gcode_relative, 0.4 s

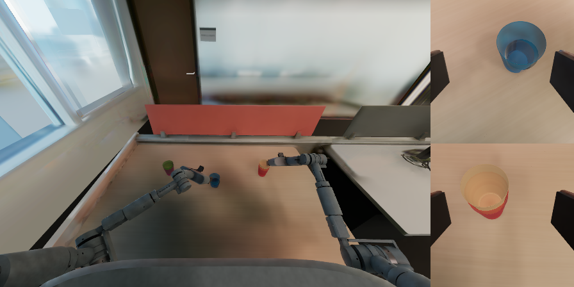R 680 -390 197, 65 3 -76, 3 -100 0, 88. L 608 69 155, 56 -33 -76, -51 -86 0, 88. Base. Camera 23 2 886, 78 0 -62, 0 -100 0

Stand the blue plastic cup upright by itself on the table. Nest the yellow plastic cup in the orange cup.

T1 G91 G1 X-1.0 Y-1.3 Z1.1 A0.0 B0.0 C0.0 S88.0
